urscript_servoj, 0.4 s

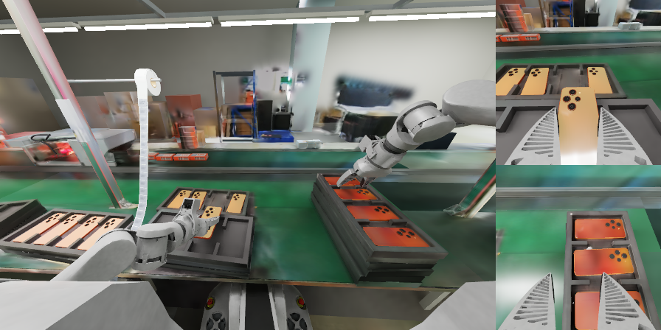R joints 30 -88 -109 -110 133 -57 -47, 300 -405 282, 48 -2 -88, -5 -100 0, 86. L joints 107 47 1 -141 -67 45 40, 253 210 141, 79 -12 -60, -14 -99 0, 76. Base. Camera -239 26 654, 89 1 -46, 0 -100 -1
servoj([0.5189, -1.5427, -1.9105, -1.9153, 2.3135, -0.9878, -0.8275]) # right
rq_move(72) # right
servoj([1.8588, 0.8174, 0.0131, -2.4557, -1.1714, 0.7842, 0.6961]) # left
rq_move(94) # left
set_base([0.000, 0.000, 0.0000])

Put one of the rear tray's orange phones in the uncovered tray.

rq_move(69) # right
servoj([2.0203, 0.8162, -0.0413, -2.5362, -1.1223, 0.7482, 0.6802]) # left
rq_move(128) # left
set_base([0.000, 0.000, -0.0001])
